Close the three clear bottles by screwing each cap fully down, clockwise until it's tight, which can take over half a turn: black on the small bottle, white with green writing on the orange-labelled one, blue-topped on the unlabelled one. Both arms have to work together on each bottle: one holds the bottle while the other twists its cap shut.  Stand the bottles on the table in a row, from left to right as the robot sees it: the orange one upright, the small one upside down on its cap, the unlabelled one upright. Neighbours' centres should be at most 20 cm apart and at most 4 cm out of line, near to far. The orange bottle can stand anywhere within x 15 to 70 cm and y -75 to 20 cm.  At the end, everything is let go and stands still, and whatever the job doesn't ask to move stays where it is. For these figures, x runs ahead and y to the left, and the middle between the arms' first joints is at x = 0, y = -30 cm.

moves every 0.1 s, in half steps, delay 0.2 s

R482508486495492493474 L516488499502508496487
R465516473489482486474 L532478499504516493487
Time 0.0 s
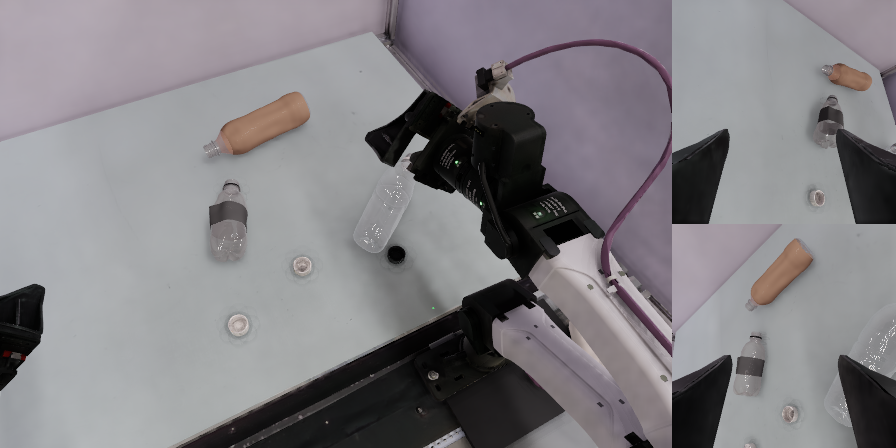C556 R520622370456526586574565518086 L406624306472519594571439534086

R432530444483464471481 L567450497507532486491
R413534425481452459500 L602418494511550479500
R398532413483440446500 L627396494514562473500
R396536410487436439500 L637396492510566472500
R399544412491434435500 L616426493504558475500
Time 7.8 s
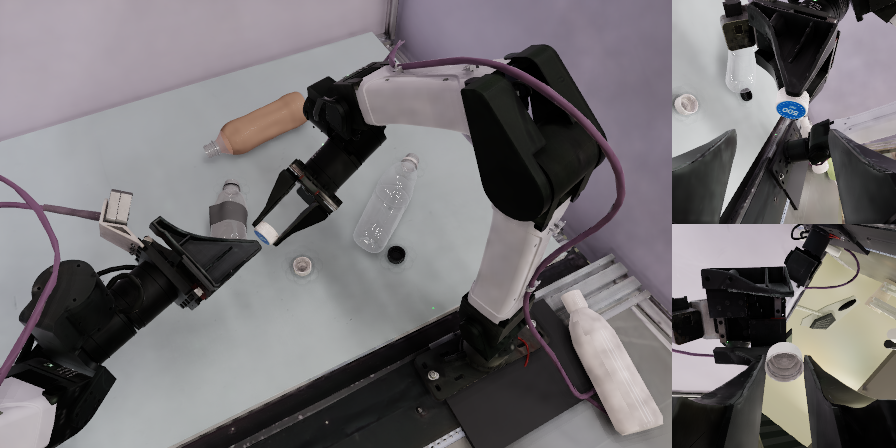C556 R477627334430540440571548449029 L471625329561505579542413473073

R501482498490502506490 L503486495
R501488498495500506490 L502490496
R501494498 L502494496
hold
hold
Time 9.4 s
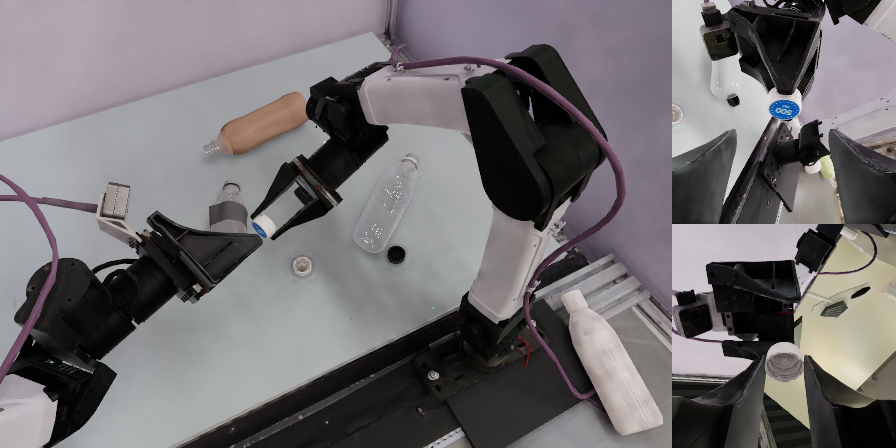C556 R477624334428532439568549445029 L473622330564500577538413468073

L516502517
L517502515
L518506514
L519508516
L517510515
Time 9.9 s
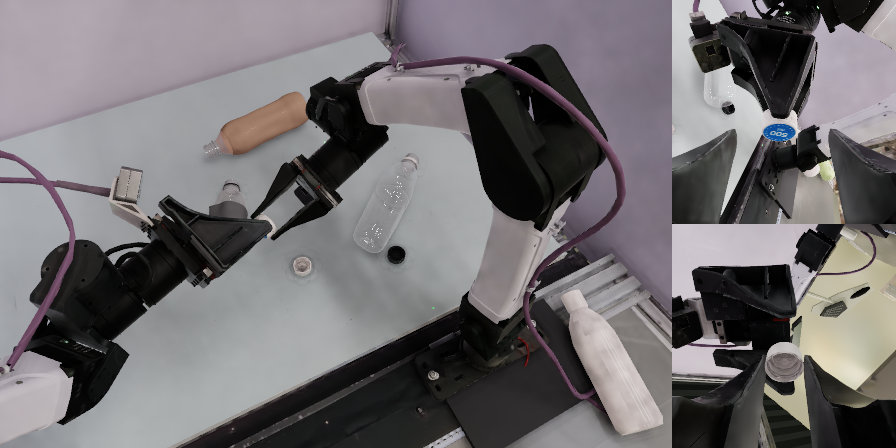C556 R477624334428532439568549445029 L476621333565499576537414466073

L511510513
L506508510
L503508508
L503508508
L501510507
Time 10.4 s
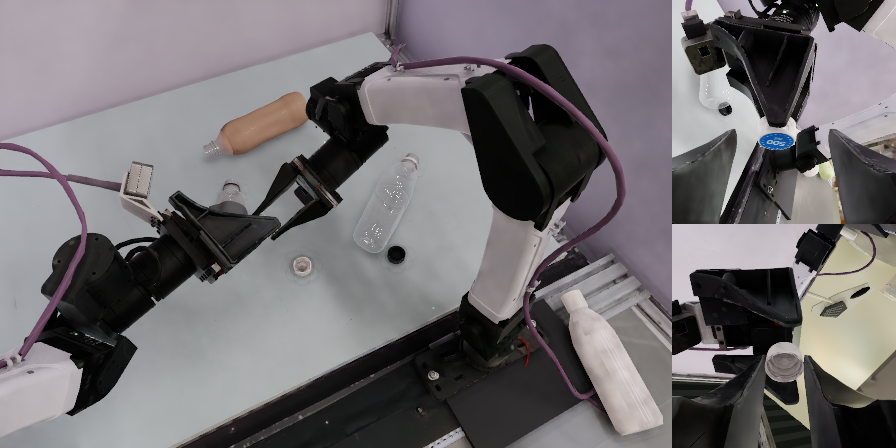C556 R477624334428533439568549446029 L477621334566499575537413466073

L502510505
L502508505
L500504504
L501502503
hold
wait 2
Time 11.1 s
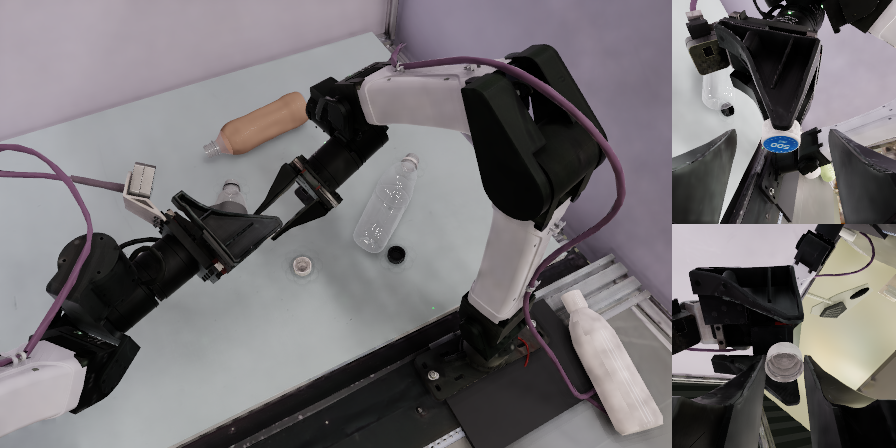C556 R477625334428533439568549446029 L478622335565500576538413467073

hold
L501500498500502500460
L501502498500502500460
L501502498500502500460
L501502498500502500464
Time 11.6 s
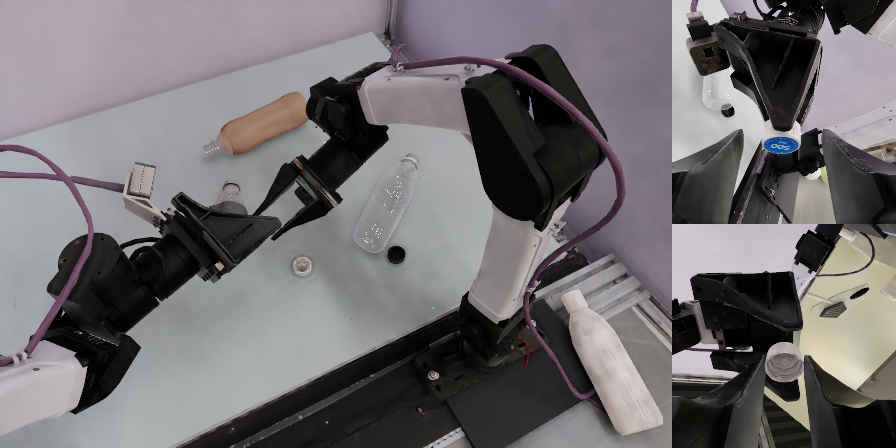C556 R477625334428533439568549446029 L478622335565500576538413467033

L501500498500502500469
L502500496500502500471
L501500498500502500471
R500500500500500500540 L501500498500502500471
R500500500500500500540
R500500500500500500540
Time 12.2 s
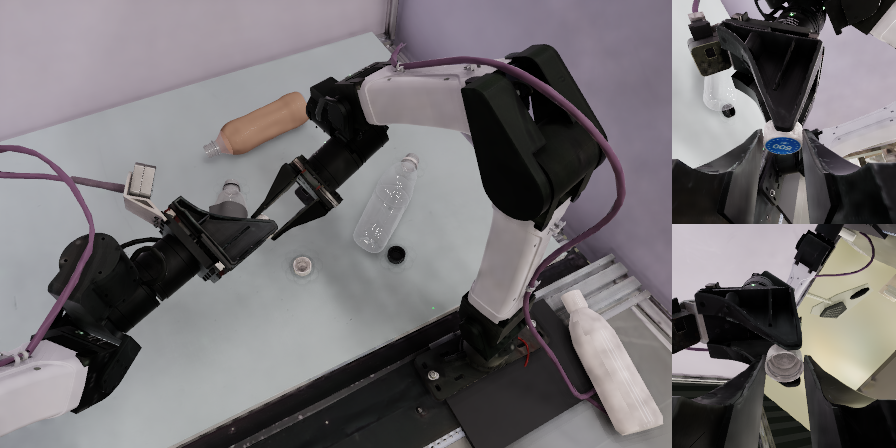C556 R477625334428533439568549446048 L478622335565500576538413467029

R500500500500500500521
R500500500500500500517
R500500500500500500511
hold
hold
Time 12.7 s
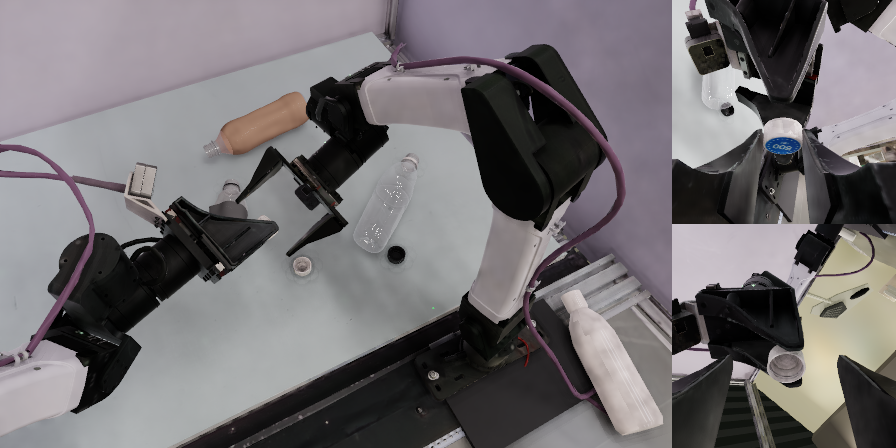C556 R477625334428533439568549446085 L478622335566500575537413467029

hold
R511498513
R523498525
R552510552509498487500 L490500493495498497490
R574516574519494476500 L481502485491498495490
R594536576537488454500 L473506509463496476490
R609554563550484434500 L466512530437494461490
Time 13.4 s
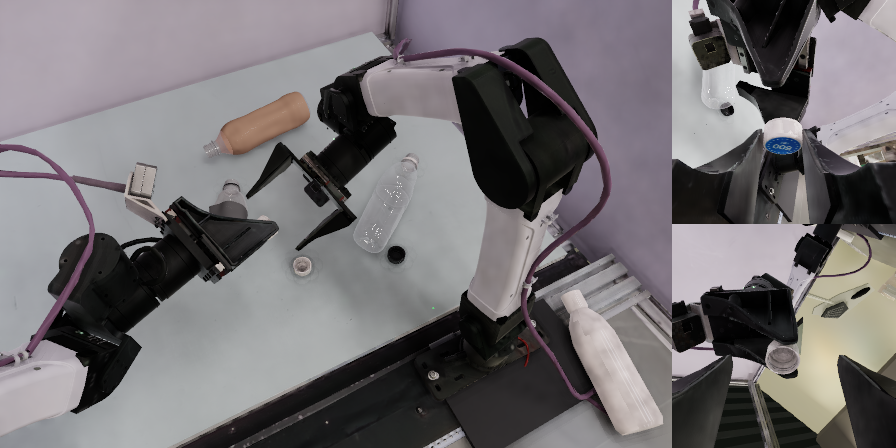C556 R483627344429540442570546446085 L478622335566499575536412468029

R616566554558484415500 L461522558409488441490
R622570561562490406500 L464528578392486430490
R627560577569500403500 L467540577384484424490
R632548593573512403500 L466546570384482424490
R625552601574518410500 L470542550401482435490
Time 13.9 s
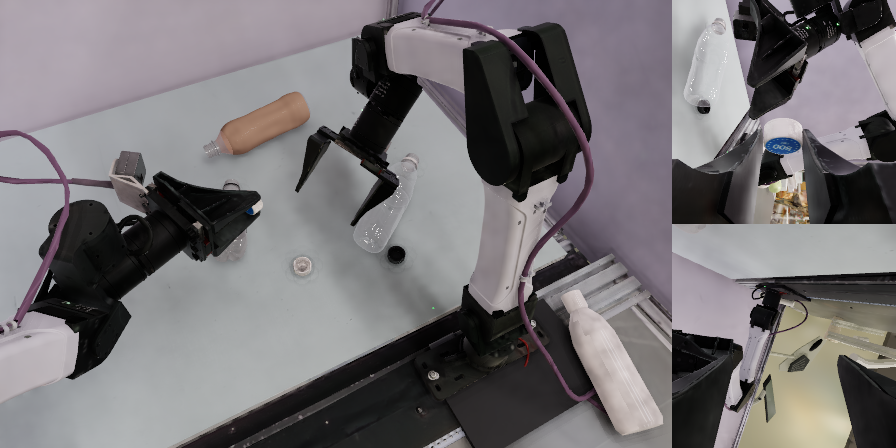C556 R500639354458579455589526462085 L471621347562510578508401507029

R616560606572522418500 L474534536418484449490
R581568583555518443500 L485528517445490467490
R554572557536516465500 L490522506463494481490
R528548542524512481500 L494522499476496490490
R513522536521508490500 L494518499482498495490
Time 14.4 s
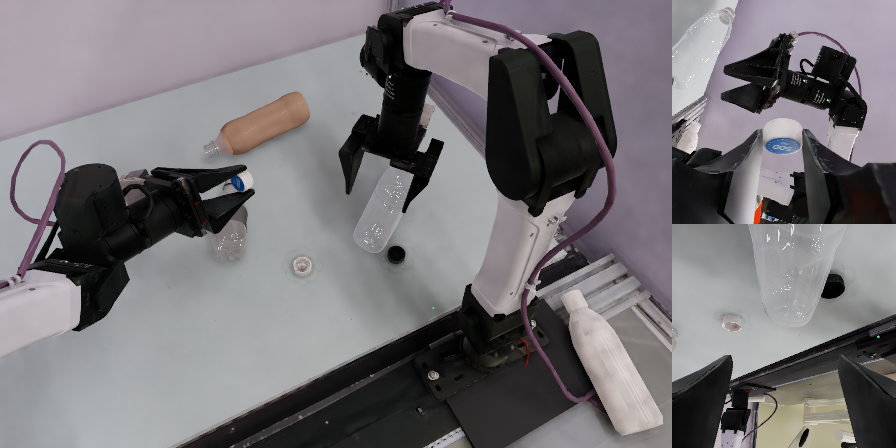C556 R518652365495599484592498461085 L468624354560524576477414546029

R505502534518508496500 L494516499488498498490
R505500525513506496500 L494514499489498499490
R505498521511506497500 L494512499492498498490
R507498517509506496500 L496508498
R506496514509506496500 L498506499
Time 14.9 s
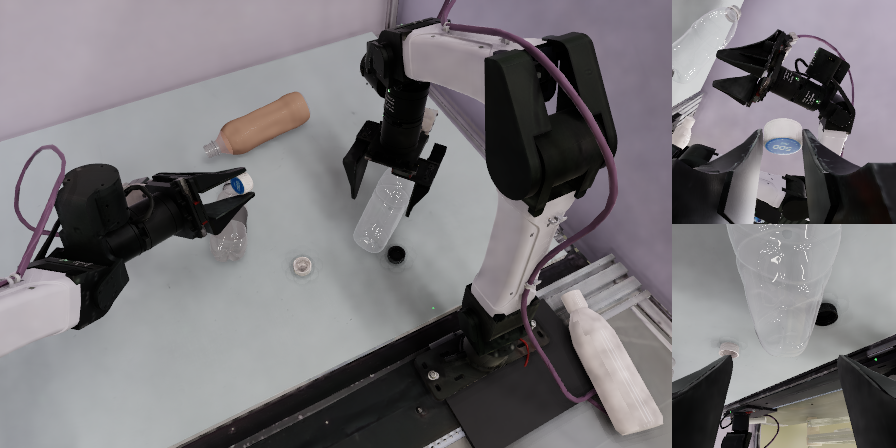C556 R519654367496599489591499460085 L467626354560527575475417550029

R503496511508504497500 L501504498
R501494507
R500494504
R500496500
hold
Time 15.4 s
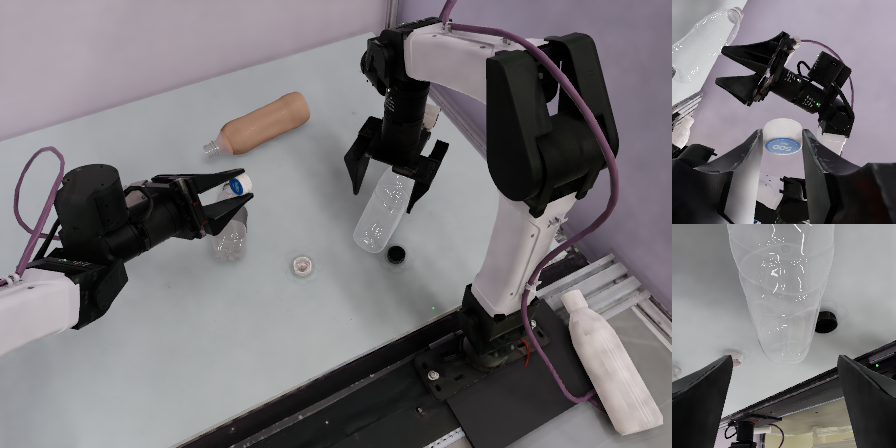C556 R520654369498600493590499457085 L467626354560528575475418551029

hold
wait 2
R498520495
R497540489497496501500
R497558489
R493558496
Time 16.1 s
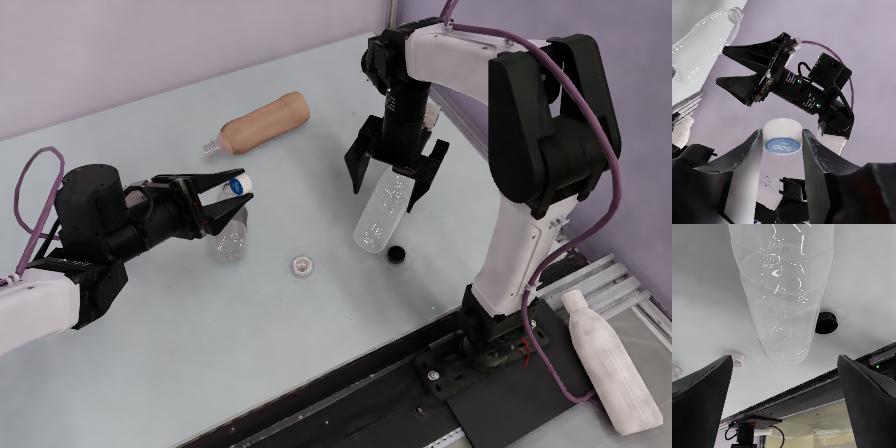C556 R520657368498600492590498457085 L467626354560528575475418551029

R491554504
R489548508
R491546504
R492544503
R494540499
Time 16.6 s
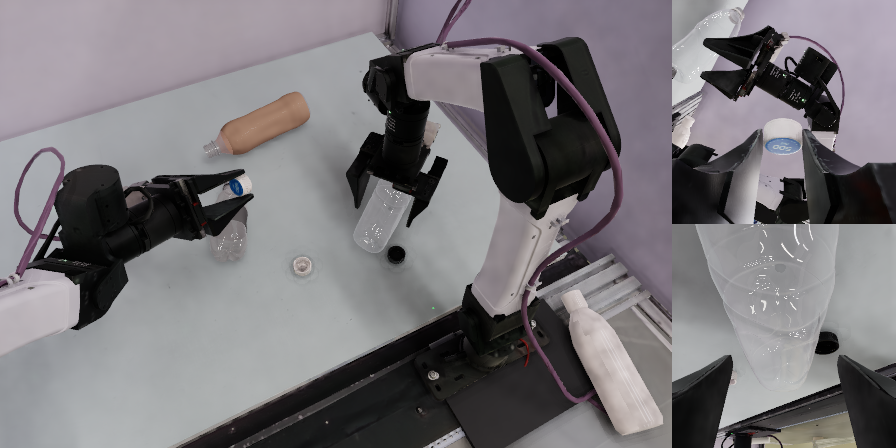C556 R520663368498600494590500457085 L467627354560528575475418551029

R494538499
R495536497
R496536495
R496532495
R496526495
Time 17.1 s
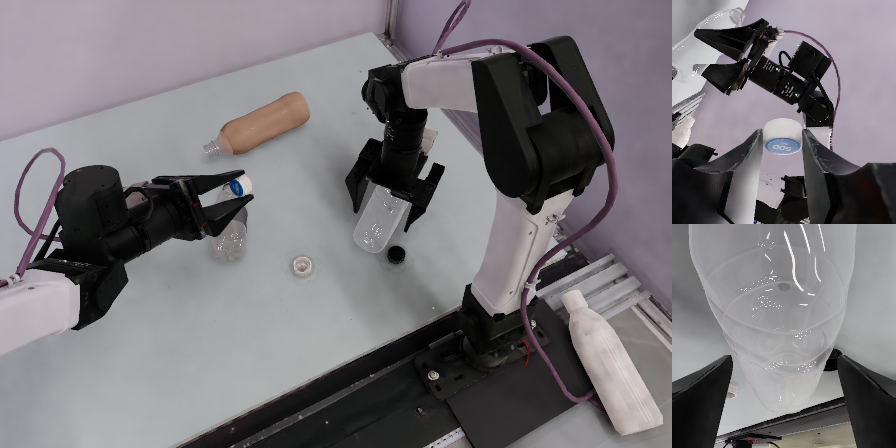C556 R520668369497600495590500457085 L467627354560528575475418551029

R496520495
R497518494494498499500
R497518492494498499500
R497514492494498499500
R497508494
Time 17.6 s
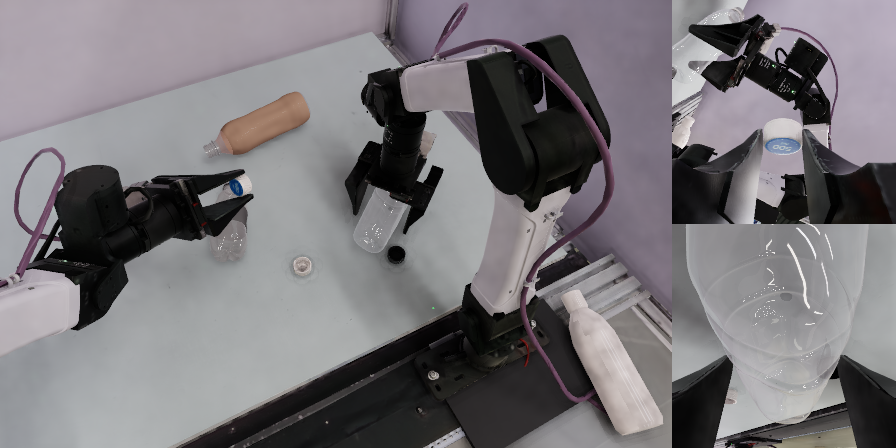C556 R520670369497600495590500457085 L467626354560528575475418551029

R496502495
R495500497
hold
hold
hold
